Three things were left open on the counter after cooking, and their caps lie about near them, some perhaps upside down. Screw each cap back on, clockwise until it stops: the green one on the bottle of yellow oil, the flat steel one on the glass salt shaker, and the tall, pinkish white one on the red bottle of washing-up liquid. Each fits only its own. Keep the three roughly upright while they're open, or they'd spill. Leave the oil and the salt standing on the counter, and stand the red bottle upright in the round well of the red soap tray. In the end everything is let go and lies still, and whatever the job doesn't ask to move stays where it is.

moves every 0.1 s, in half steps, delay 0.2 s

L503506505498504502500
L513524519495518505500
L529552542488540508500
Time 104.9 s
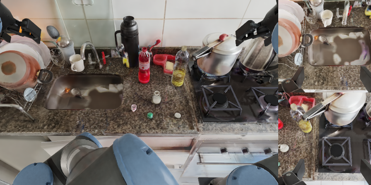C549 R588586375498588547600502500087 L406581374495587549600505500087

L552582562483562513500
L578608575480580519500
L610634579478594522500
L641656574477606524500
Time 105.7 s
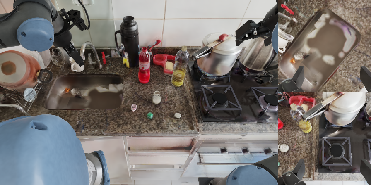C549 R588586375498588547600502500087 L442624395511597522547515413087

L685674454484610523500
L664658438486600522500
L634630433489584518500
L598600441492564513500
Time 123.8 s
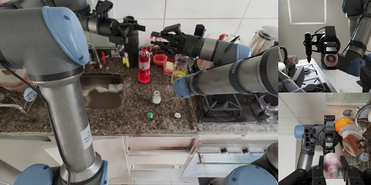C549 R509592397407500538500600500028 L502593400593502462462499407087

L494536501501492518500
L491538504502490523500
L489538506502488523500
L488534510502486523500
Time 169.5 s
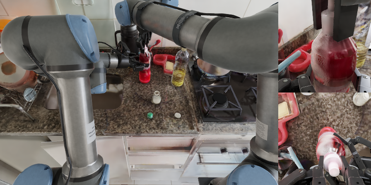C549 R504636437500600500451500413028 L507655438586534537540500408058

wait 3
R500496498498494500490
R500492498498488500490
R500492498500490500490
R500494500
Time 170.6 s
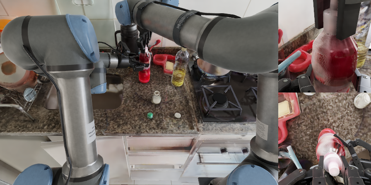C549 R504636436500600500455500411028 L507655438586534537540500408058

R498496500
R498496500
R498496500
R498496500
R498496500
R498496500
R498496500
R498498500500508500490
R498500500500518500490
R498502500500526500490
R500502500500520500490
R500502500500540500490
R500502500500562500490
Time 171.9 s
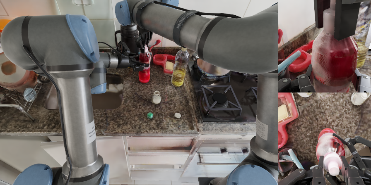C549 R504636436500600500444500417028 L507655438586534537540500408058

R500502500500554500490
R500502498498522500490
hold
hold
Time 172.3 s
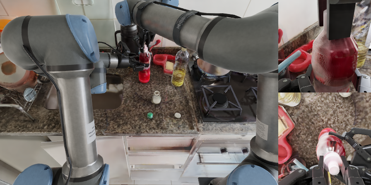C549 R504636437500600500424500435028 L507655438586534537540500408059

hold
hold
R498502498500516500490
R498502498500532500490
R498502498500550500490
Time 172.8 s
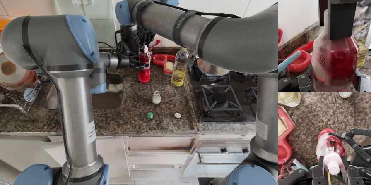C549 R504636437500600500423500436028 L507655438586534537540500408058

R498502498498552500490
R498502498498534500490
R498500498500514500490
hold
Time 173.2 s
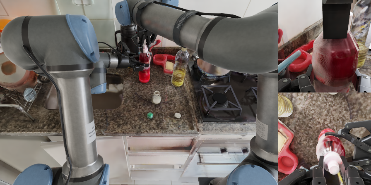C549 R504636437500600500408500461028 L507655438586534537540500408058

hold
hold
hold
L500500500500500500529
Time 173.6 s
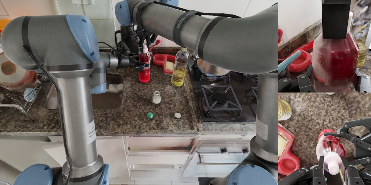C549 R504636437500600500408500462028 L507655438586534537540500408058

L500500500500500500529
L500500500500500500529
L500498500500500500523
L489498494500500500511
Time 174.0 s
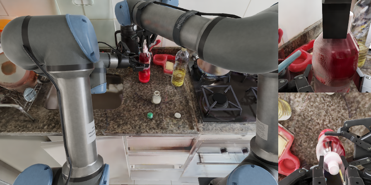C549 R504636436500600500408500462028 L507655438586535537540500408076

L477500490
L470498486
L472498487
L481498491
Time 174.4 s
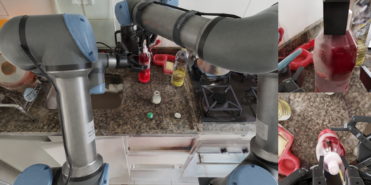C549 R504636436500600500408500462028 L504655437586535538540499408087

R500492500 L483498491
R500484500 L483498491
R500478500 L481498491
R500474502 L483498491
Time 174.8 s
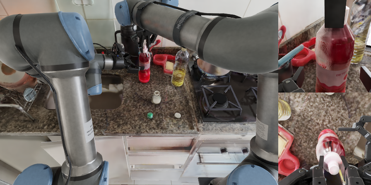C549 R504636436500600500408500462028 L500655435586535538540500408087

R500476502 L485496491
R499476504 L485496491
R499480504 L487496494
R500474502 L485490493
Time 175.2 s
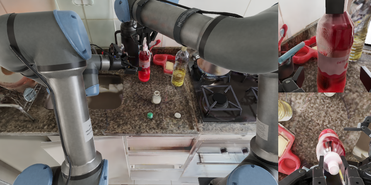C549 R504632436500600500408500462028 L497654434586535538540500408087

R500470502 L483482491
R500462502 L487472492
R500462502 L495468495
R500474502 L500478498
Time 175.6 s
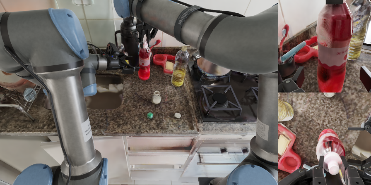C549 R504628436500600500408500462028 L495652432586535538540499408087

R500484502 L500490500
R500494502
R500496502
R500496502
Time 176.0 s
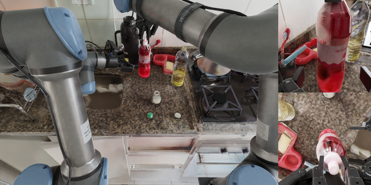C549 R504625436500600500408500462028 L494649432586535538540500408087

R500496502
R500496502
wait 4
R521488518500506500490
R573460558500524500490
R642428601498544500490
R692412616498558500490
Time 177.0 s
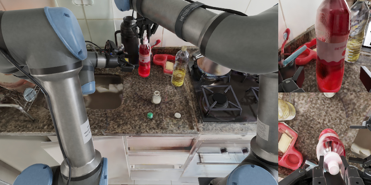C549 R508621440500600501406500466028 L494649432586535538540500408087

R700416599498556500490
R649442564500542500490
R574476528500520500490
R519498508
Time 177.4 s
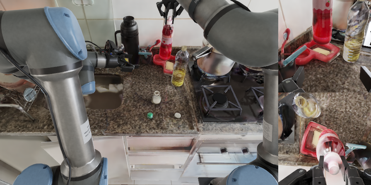C549 R541606458500600500400500499028 L494649432586535538540500408087

R500506500
hold
R500506500
hold
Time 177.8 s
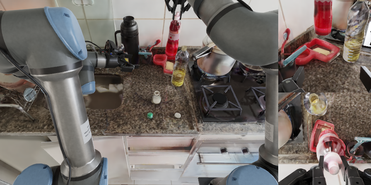C549 R543605458500600500400500501028 L494649432586535538540500408087

hold
R491512515
R471536546
R446566584
R431592601
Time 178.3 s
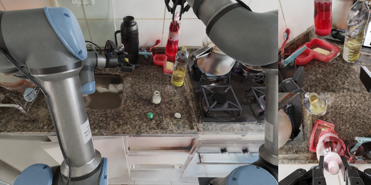C549 R542607461500600500400500501028 L494649432586535538540500408087

R433596591
R452574560
R477536528
R493510507
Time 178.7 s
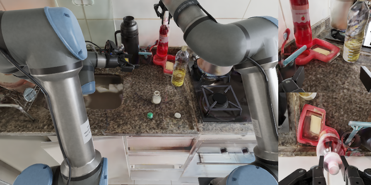C549 R530623477500600500400500501028 L494649432586535538540500408087

hold
hold
hold
hold
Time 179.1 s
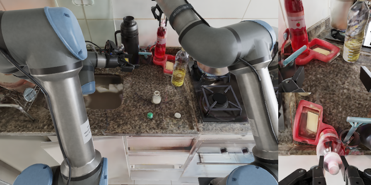C549 R529624478500600500400500501028 L494649432586535538540500408087

R502504500
R504508501
R506510501
R506508501
R504508501
R502508500
R502506500
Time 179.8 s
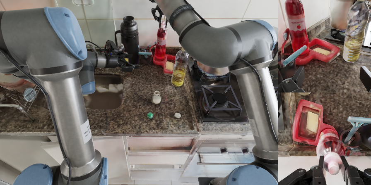C549 R530627479500600500400500501028 L494649432586535538540500408087

R502504500
R502504498
R502504498
R502504500
